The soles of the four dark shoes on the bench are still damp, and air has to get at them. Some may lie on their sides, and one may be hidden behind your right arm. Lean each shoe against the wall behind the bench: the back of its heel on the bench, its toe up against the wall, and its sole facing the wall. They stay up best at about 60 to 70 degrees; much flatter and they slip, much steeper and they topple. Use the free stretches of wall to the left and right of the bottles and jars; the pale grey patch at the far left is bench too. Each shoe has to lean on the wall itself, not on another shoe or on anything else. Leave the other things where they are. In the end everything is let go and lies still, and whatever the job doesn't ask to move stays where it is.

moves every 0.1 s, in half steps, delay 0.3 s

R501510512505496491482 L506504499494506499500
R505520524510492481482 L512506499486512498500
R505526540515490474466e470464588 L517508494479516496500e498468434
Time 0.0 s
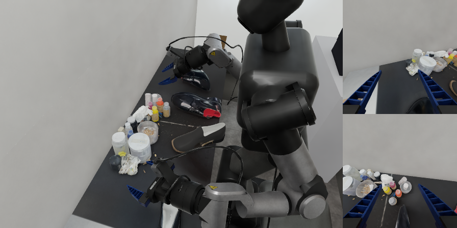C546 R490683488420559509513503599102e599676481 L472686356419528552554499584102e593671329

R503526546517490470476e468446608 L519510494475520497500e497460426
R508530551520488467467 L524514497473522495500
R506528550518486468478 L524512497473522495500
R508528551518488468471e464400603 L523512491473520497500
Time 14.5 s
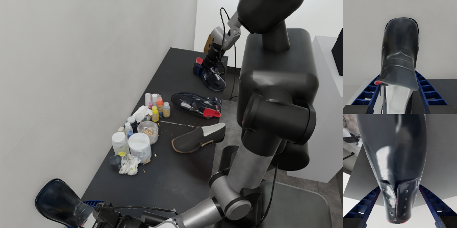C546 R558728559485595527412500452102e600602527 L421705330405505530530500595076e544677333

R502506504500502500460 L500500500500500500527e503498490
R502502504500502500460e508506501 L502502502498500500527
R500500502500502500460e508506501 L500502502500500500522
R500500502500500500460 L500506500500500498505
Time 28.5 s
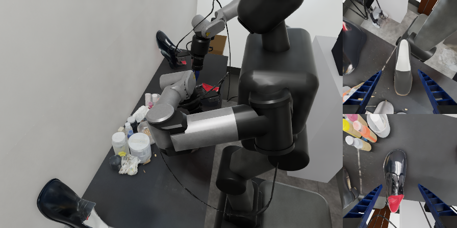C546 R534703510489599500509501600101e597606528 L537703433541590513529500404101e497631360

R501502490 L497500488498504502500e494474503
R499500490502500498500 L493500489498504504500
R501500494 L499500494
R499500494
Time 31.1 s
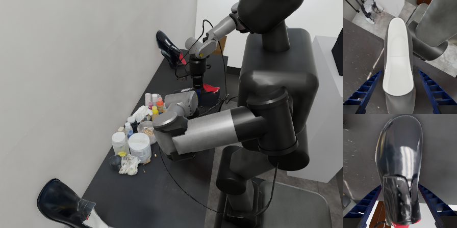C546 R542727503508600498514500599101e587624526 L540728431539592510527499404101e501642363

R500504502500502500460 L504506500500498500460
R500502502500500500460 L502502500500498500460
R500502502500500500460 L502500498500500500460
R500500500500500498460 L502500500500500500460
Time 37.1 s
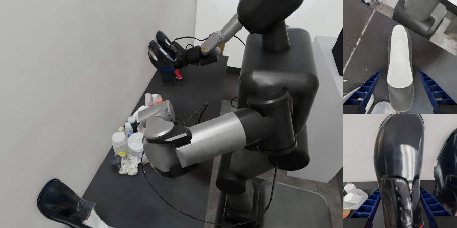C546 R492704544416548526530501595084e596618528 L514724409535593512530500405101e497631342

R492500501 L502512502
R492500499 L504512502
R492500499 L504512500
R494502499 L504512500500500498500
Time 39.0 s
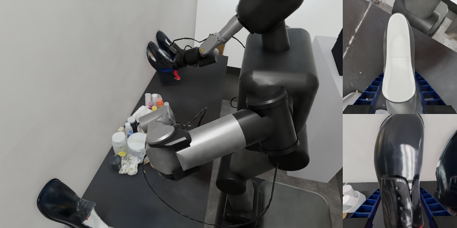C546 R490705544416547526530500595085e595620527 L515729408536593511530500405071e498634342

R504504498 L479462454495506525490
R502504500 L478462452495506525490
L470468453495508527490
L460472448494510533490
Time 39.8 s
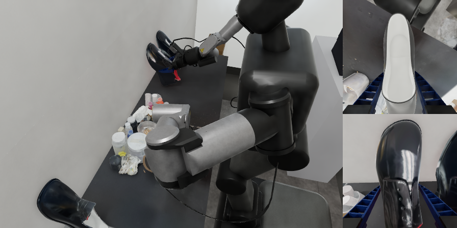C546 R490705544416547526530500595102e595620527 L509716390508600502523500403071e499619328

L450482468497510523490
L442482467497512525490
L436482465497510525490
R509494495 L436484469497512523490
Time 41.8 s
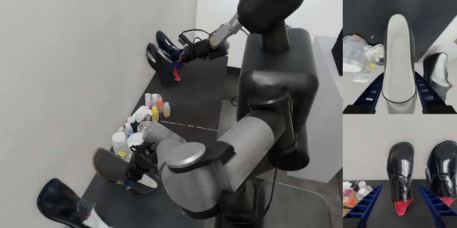C546 R503689540416547526530500595102e604601527 L452703366442581511480499402071e512610308

R515462494 L444498507504510516490e502526498
R507478495 L468496504503506510490
R502492496 L474500503501502506490
L471504507501502506490
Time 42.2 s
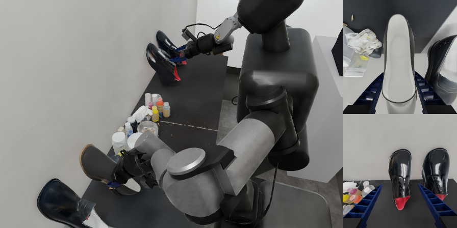C546 R506682539416547527530500595102e607595526 L443704366435574518473500404071e512612307

L469504508503504506490
L474502505503502506490
L480498502
L485500506
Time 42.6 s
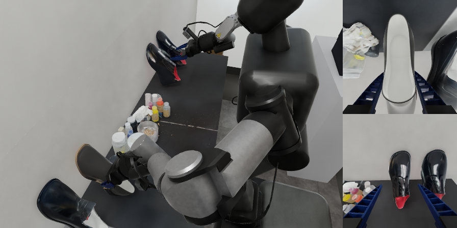C546 R506681539416547526530500595102e607593525 L439706368434572521470500404071e512615308

L484500504
L484500504
L484498504
L484498504e504516498
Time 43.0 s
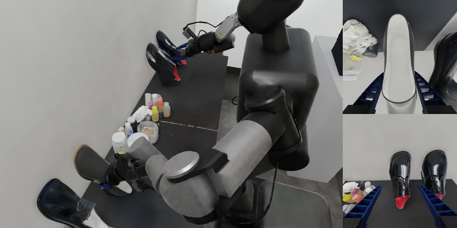C546 R506681538416547526530500595102e607593525 L437707368433572521471500404071e511617309

L484500502e504516498
L490498501
L492494501
L494494501
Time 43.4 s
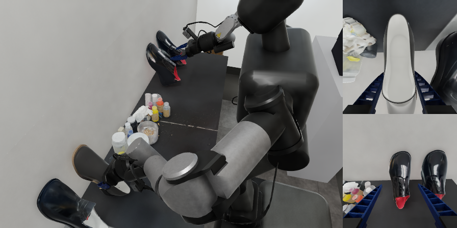C546 R506681538416547526530500595102e607593525 L435708368433571521470500404071e511619309

L494494501
L494494501
L494494501
L494494501
L496496500
L496496500
hold
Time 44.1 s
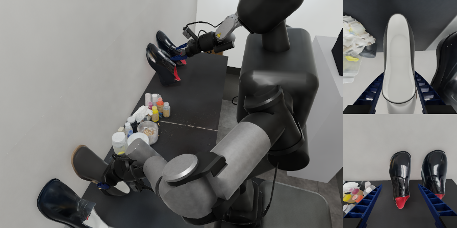C546 R506681538416547526530500595102e607593525 L434708368433571521471500404071e511619309

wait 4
L500500500500502500532
L500500500500502500532
L500500498500500500527
L504506498500500500508
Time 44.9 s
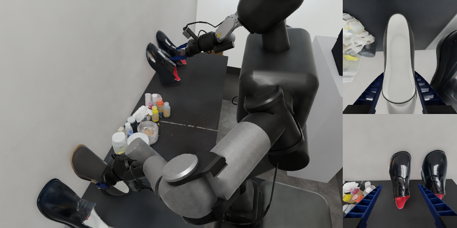C546 R506681538416547526530500595102e607593525 L434708369433571521470500405075e511619309

L504506498
L506506497
hold
L517490494498496496500
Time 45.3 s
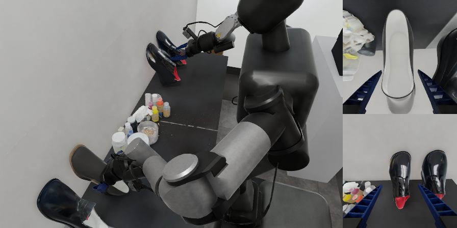C546 R506681538416547526530500595102e607593525 L433707368432570521470500405101e511619309

L533478488495494493500
L543462487493490491500
L548454484493488491500
L551448486493488489500
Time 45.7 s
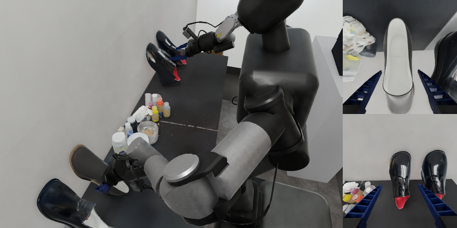C546 R506681538416547526530500595102e607593525 L437706367434573518472499404101e512617308

L548444484493486489500
L545436489493484489500
L541434491490484487500
L520458498495492493500
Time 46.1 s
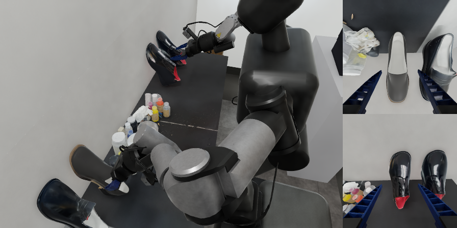C546 R506681538416547526530500595102e607593525 L448697363439579507482495402101e513609306

L500482504
hold
hold
hold
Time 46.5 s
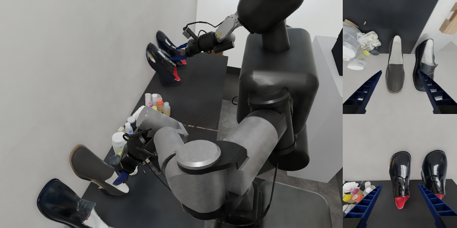C546 R506681538416547526530500595102e607593525 L453689362444583500488492401101e514604306

hold
hold
hold
hold
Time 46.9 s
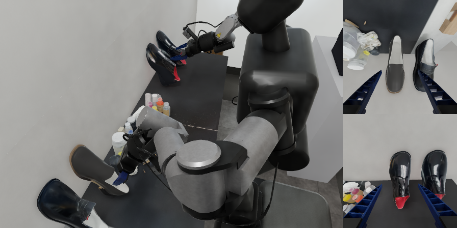C546 R506681538416547526530500595102e607593525 L453689362444583500488492401101e514604306

hold
hold
hold
hold
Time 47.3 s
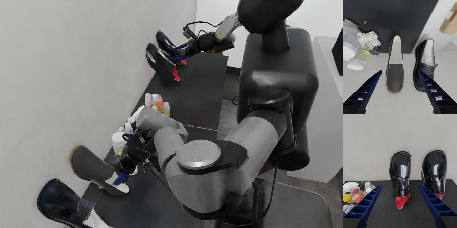C546 R506681538416547526530500595102e607593525 L453689362444583500488492401101e514604306

hold
hold
hold
hold
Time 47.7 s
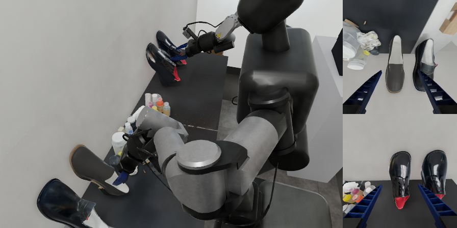C546 R506681538416547526530500595102e607593525 L453689362444583500488492401101e514604306

hold
hold
hold
hold
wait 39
done
